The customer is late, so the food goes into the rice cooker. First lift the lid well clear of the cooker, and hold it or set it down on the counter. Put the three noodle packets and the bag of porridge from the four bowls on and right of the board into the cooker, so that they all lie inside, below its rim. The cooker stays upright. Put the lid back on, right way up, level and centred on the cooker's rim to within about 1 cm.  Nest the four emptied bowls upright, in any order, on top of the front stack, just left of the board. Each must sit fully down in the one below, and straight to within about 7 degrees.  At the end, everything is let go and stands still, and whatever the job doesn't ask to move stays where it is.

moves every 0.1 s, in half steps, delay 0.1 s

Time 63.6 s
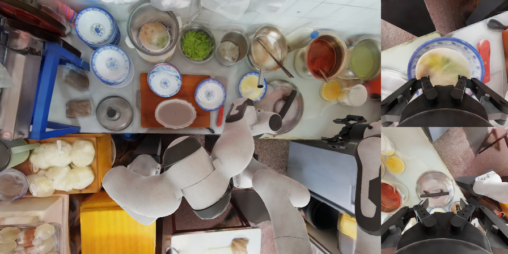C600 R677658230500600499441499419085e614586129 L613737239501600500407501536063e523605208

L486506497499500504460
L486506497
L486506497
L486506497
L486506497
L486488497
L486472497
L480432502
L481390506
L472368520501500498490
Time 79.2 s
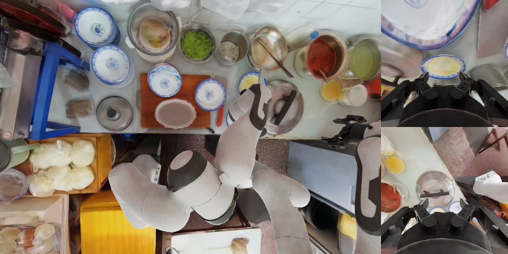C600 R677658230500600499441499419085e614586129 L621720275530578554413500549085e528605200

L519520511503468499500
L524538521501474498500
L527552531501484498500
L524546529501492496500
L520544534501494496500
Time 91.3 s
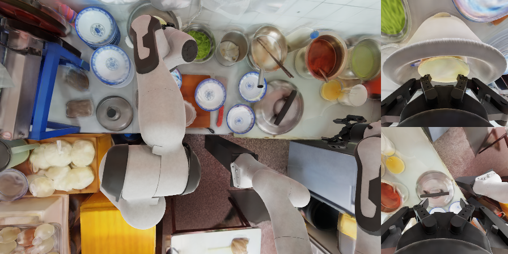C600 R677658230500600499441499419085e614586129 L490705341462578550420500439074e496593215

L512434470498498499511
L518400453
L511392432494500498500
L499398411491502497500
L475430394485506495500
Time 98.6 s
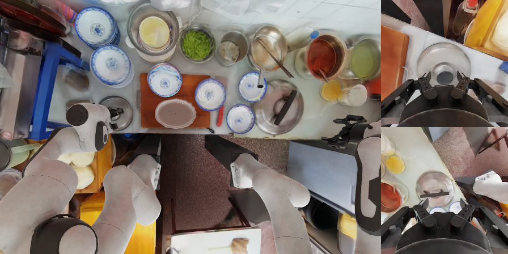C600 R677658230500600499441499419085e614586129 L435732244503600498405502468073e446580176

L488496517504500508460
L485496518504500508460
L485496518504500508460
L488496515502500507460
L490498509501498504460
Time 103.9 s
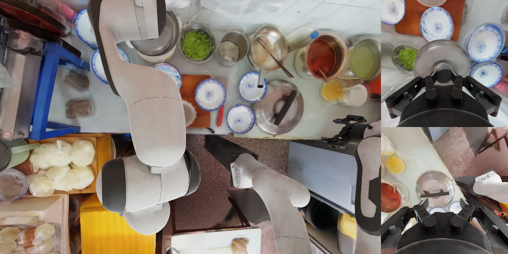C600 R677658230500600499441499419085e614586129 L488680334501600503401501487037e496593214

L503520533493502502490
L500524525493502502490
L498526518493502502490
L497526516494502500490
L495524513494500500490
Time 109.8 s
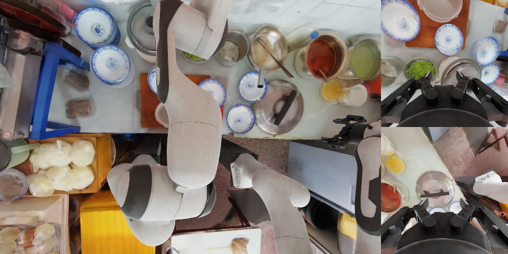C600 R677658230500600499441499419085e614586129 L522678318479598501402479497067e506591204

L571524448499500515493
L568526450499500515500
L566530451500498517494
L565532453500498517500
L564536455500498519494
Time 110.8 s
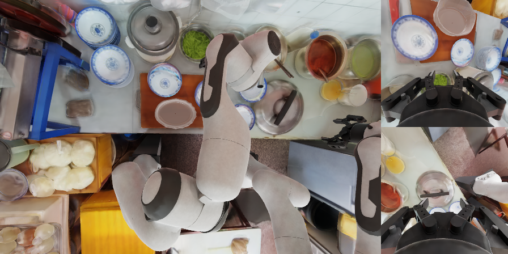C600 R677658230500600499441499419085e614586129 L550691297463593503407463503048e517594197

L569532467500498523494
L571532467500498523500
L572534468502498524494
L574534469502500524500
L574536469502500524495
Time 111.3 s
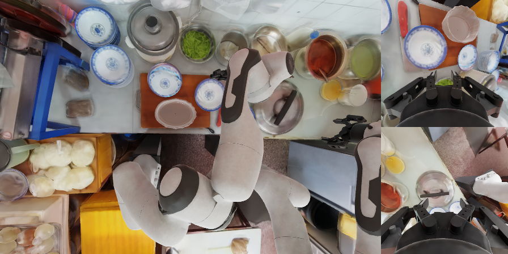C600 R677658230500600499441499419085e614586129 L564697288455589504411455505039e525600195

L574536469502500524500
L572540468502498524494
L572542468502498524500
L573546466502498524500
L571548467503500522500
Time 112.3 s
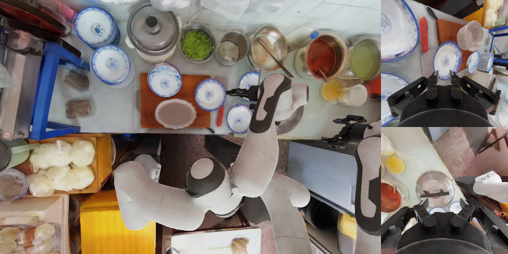C600 R677658230500600499441499419085e614586129 L586710272440580507421440509032e540617193

L525524496501496511500
L520524496501494511500
L518522498501494509500
L516520497499494508500
L516518497499494508500
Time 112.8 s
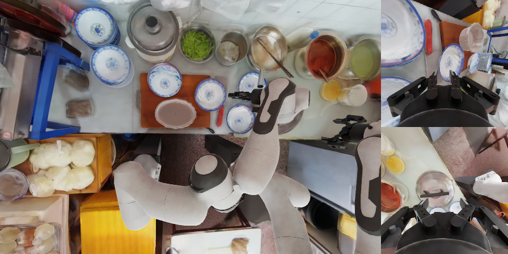C600 R677658230500600499441499419085e614586129 L589713270438578508423437510032e543622193

L517518495499494508500
L517518495499494508500
L513518498500494506500
L508514501498494506500
L505512504499494504500
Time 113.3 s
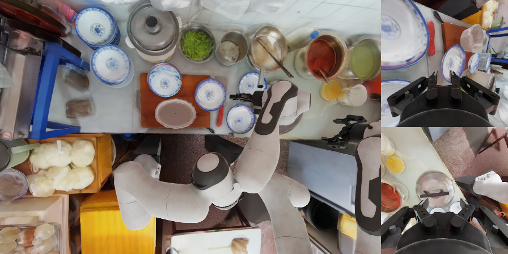C600 R677658230500600499441499419085e614586129 L591715269436576509424435510032e544626194

L502508505499494504500
L501508504499494504500
L501508503499494504500
L505508504
L509502505
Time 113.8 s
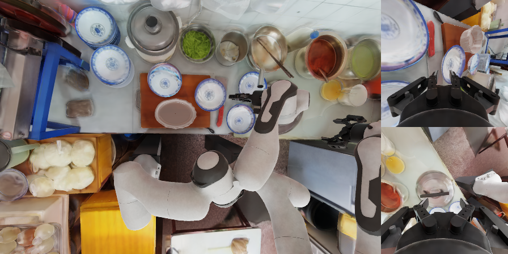C600 R677658230500600499441499419085e614586129 L590716269434575507426434509032e544627195

L514496503
L513492500
L509492499
L503494499
hold
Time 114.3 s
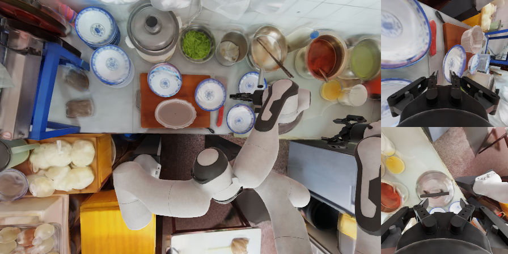C600 R677658230500600499441499419085e614586129 L592716269434575507425434508032e545630196

L496500499
L496500499
L487512500
L478524501
L469540504
L462552506
L466550507
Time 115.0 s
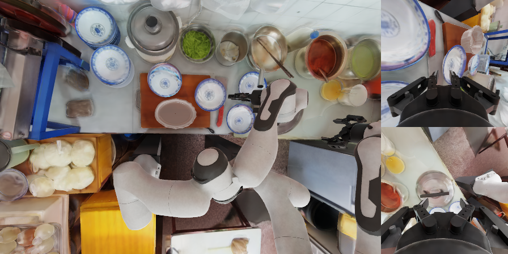C600 R677658230500600499441499419085e614586129 L589720270433574506426433508032e545630196

L469542504
L476530502
L480520502
L487512500
L490508499
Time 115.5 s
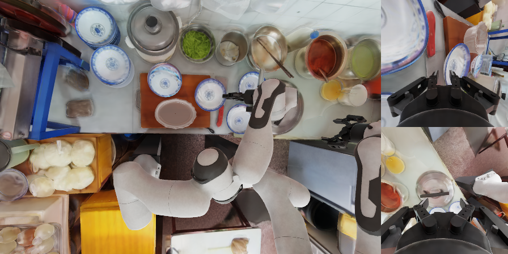C600 R677658230500600499441499419085e614586129 L585726271433574505427433508032e545630196

L492502497
L494500498
L494498498
L494498498
L497498497502502494468
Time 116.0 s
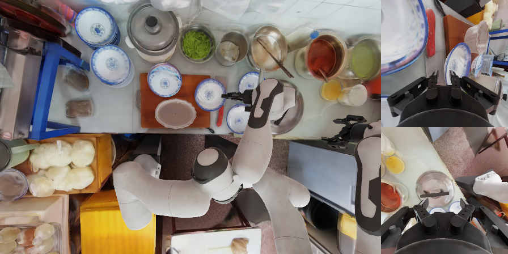C600 R677658230500600499441499419085e614586129 L584727271433574505427433508032e545630196

L497496497502502494468
L497496497502502494472
L497496497501502496480
L493496495501502496489
L493500495
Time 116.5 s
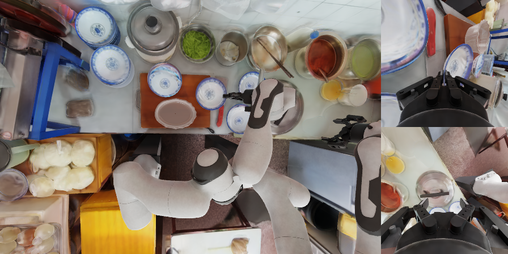C600 R677658230500600499441499419085e614586129 L585726271435575507425434508005e544628196

L489502494
L491502497
L492504497
L496504501
L497504501
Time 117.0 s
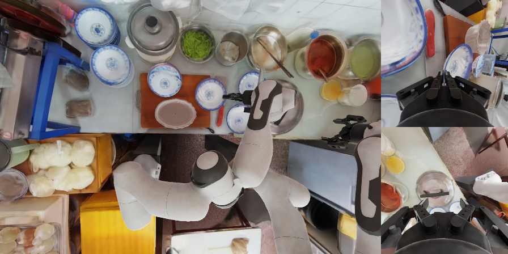C600 R677658230500600499441499419085e614586129 L584726270435576507425435508005e544626194

hold
L499488502
L501472503
L495434502
L491396501
L470380502
L449374499
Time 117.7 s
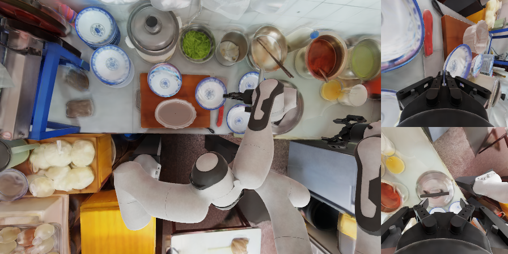C600 R677658230500600499441499419085e614586129 L583719271436576508424435507005e542621193

L425396497497502503496
L408420496494504504496
L400440495494506504496e436408488
L401454498497506501496e431412491
L405460499498506499496
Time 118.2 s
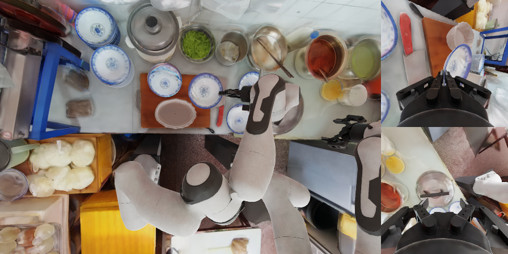C600 R677658230500600499441499419085e614586129 L568706273434574508426433508005e534608191

L408460498497506497496
L410460498497506497496
L408458502499506497496
L409458505499506497496
L409460505499508497496
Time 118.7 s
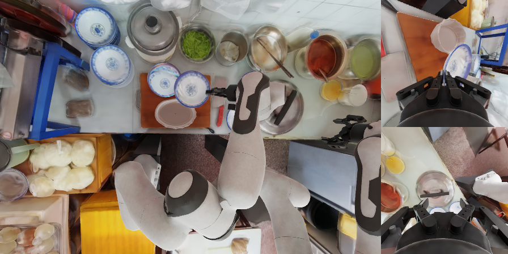C600 R677658230500600499441499419085e614586129 L551703273433574508426433509005e523597190

L411460505499508496496
L411462505499508496496
L411462505499506496496
L411462507499506496496
L413464508501506496496
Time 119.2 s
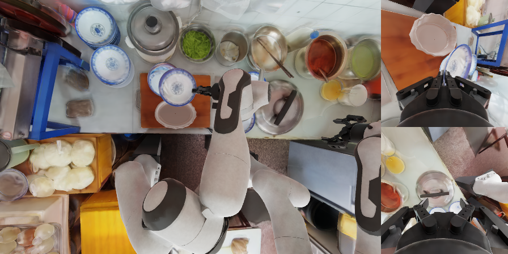C600 R677658230500600499441499419085e614586129 L533700274434574509426433511005e512588189

L414464510501506496496
L414466510501506496496
L415466513501506496496
L414468517501504496496
L414468521501504496496
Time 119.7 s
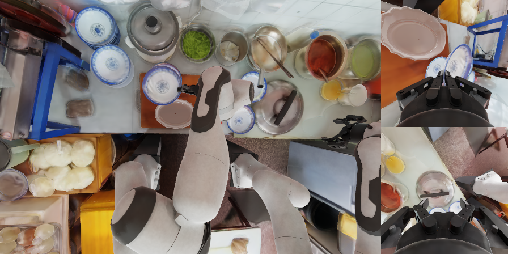C600 R677658230500600499441499419085e614586129 L516697275434574510427433513005e499582189

L412470527501504496496
L413472531501504496496
L413474538502504494496
L413476544
L413478548
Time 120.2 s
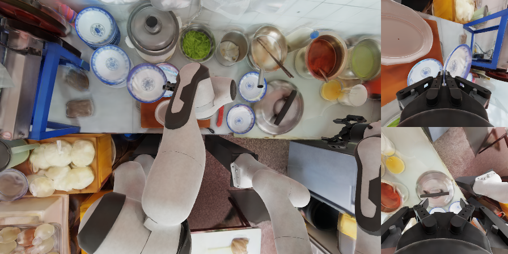C600 R677658230500600499441499419085e614586129 L499697278434575511427433514005e488579189

L414478553
L415480557
L415482562
L416484566
L415484568
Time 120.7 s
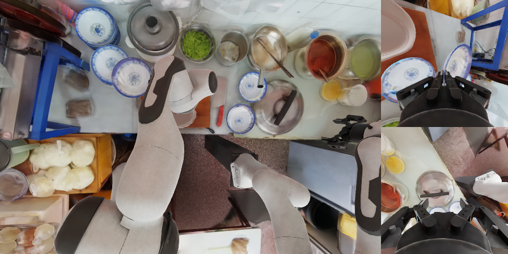C600 R677658230500600499441499419085e614586129 L484698284436576510425435515005e482579190

L414484572
L413486574504502506496
L433484564504502506496
L439484561504502508496e518508521
L445482561506502508496
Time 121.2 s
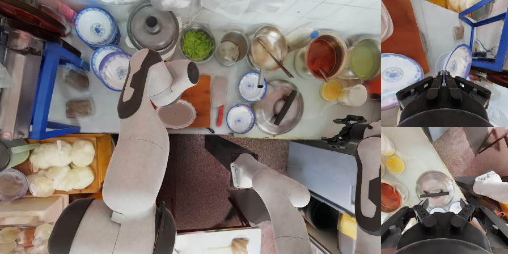C600 R677658230500600499441499419085e614586129 L471700289438578510424437515005e481579192

L447480562506502508496
L452478560504502508496
L459476558503502510496
L465474558505502510496
L468474557505502510496
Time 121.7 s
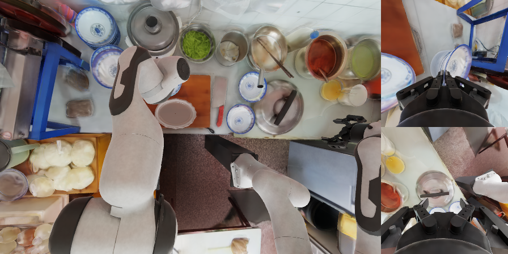C600 R677658230500600499441499419085e614586129 L464701292438578510423437515005e481579194

L468474557506502508496
L468474557506502508496
L466472556504502508496
L466472554503502510496
L472472552503502510496
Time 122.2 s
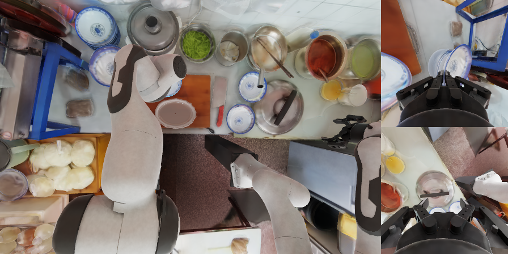C600 R677658230500600499441499419085e614586129 L462701294438578511424437516005e482580195

L477472547506502508496
L480472546506500508496
L480472544506500508496
L480470544506500508496
L480470544506500508496
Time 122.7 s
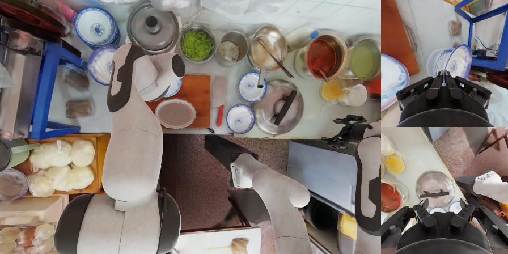C600 R677658230500600499441499419085e614586129 L461701295438577511424437516005e483580196

L484474539504500508496
L488480528502500505496
L495490515
L499496502
L501500496
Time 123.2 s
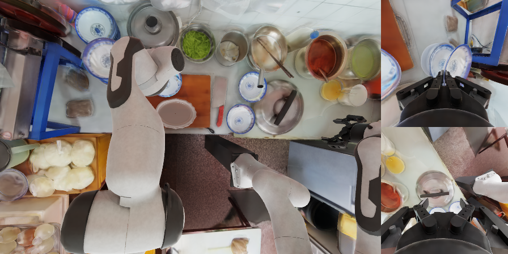C600 R677658230500600499441499419085e614586129 L458698301435575513426434514005e485581197

L503502492
L503500492
L503500492
L500500494
L500500494
L500500494
L502500494
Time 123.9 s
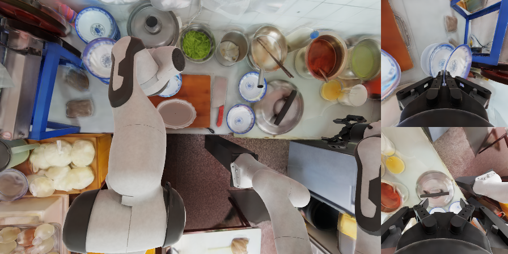C600 R677658230500600499441499419085e614586129 L458698301435575513427434515005e485581197

L502500494
L503500497
L501500496
L501500496
L501500496
L501500496
L501500496
L501500496
hold
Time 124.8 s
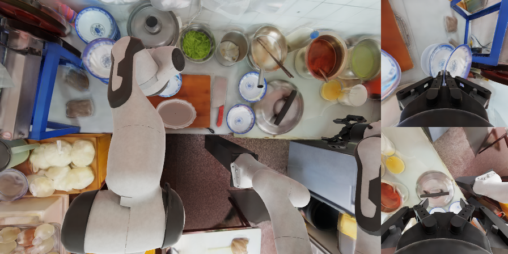C600 R677658230500600499441499419085e614586129 L458698300435575512426434514005e485581197

hold
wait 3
L500516500
L500530500
L500548500
L498564506
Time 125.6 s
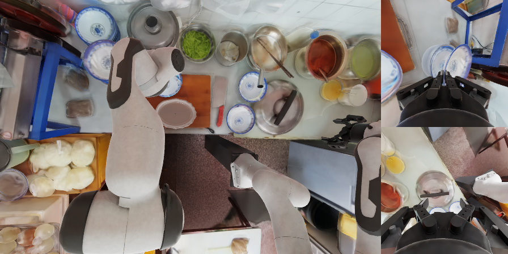C600 R677658230500600499441499419085e614586129 L459699299436576511425435515005e485581198

L498566512
L497560514
L497548516
L498538518
L498530518
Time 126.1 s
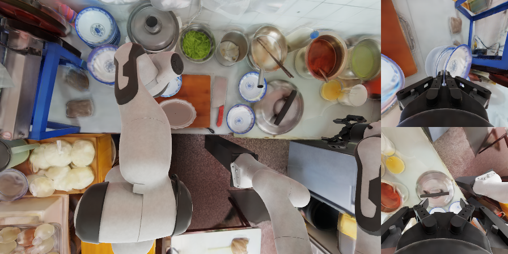C600 R677658230500600499441499419085e614586129 L459708298436576510426435516005e490583201

L498526518
L498520518
L498516518
L496512518506502502514
L493508519506502500513
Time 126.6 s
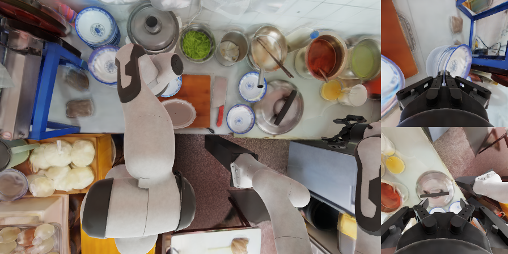C600 R677658230500600499441499419085e614586129 L459709298436576511426435516006e491584202

L492506516504502501512
L492506516
L504492514
L516480510
L539462503
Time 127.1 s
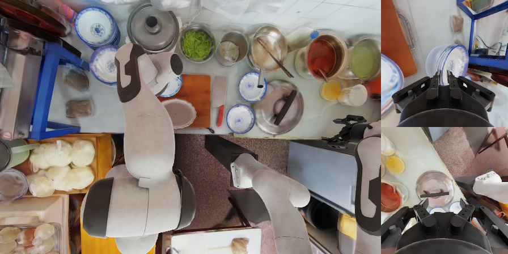C600 R677658230500600499441499419085e614586129 L459709299436576511425435515018e491584202

L561446496501500503500
L581452486501486503500
L594464480502470501500
L597484477502460501500
L596498478501458503500
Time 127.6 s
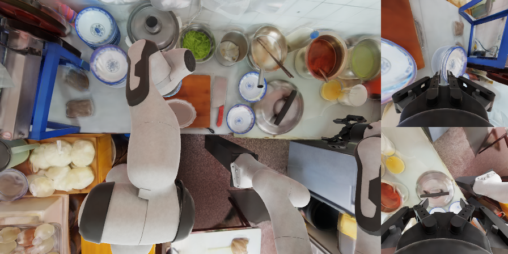C600 R677658230500600499441499419085e614586129 L472702296436577505423436507018e493584199

L593508482501456504500
L589512487501456509500
L591514489501454511500
L589516493501454511500e577552541
L593516494501454511500e572554544
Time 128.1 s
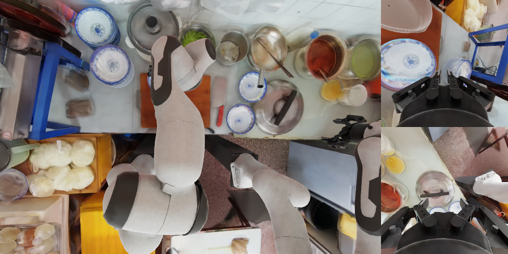C600 R677658230500600499441499419085e614586129 L490702291438578487424437486018e501588202

L592516496501454509500
L591516495500454506505
L588516497500454506505
L588516497499454508505
L590516497499454508500
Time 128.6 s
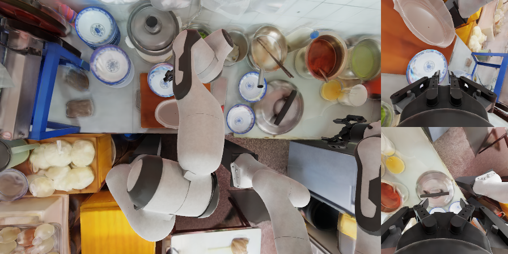C600 R677658230500600499441499419085e614586129 L508703286444577469431436466023e510595207

L592518496499454508500
L594520497499454508500
L594520497500454506500
L596520499500454506500
L594520499500454506500
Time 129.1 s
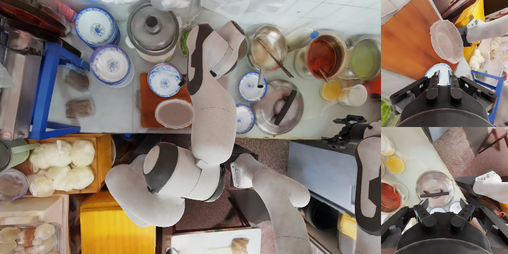C600 R677658230500600499441499419085e614586129 L527705282455577454444436448024e516602212

L594518497499454508500
L594518497499454508500
L597520495499456508500
L597520495499456508500
L595520495499456508500e512548534
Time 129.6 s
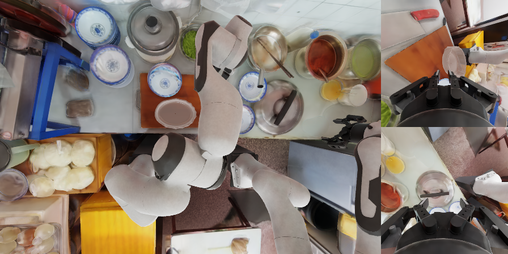C600 R677658230500600499441499419085e614586129 L545706278470576442461435435024e520609216

L595520495499454508505e510544531
L595520495500454506505
L593520494500454506500
L594522492500454506500
L593526488500454506500
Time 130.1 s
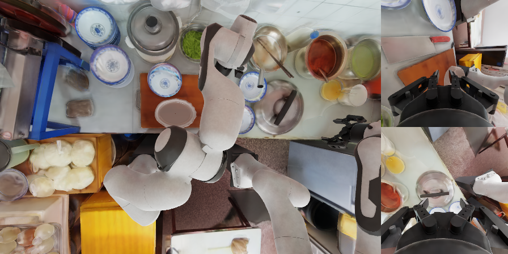C600 R677658230500600499441499419085e614586129 L563707275487575436481434427029e521613219

L595532489500454506500
L595540489502452507500
L594546490502452507500
L591552487504452508500
L589558482504454506500
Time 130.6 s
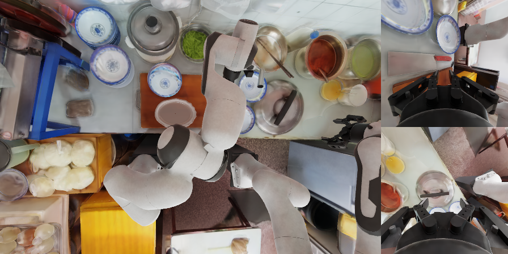C600 R677658230500600499441499419085e614586129 L581710271506574433503433426029e523615219

L562550486504466506500
L550548484502468505500e510500491
L543546485502470507500e507498492
L541544487502470505500
L534536488502476505500
